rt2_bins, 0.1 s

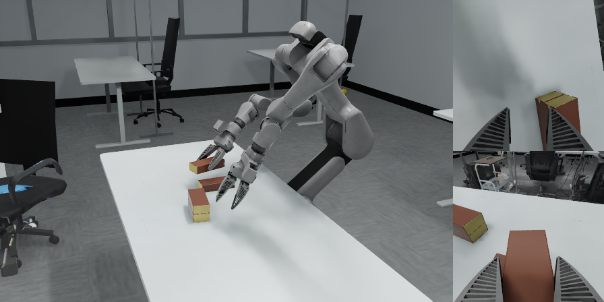R 419 -140 98, 75 23 -62, 30 -96 0, 86. L 448 223 83, 46 -15 -87, 83 -27 49, 59. Camera 983 1685 861, -32 -88 -34, -94 35 0

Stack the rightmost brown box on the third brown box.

0 128 127 128 128 128 128 138 128 128 128 128 128 128 126
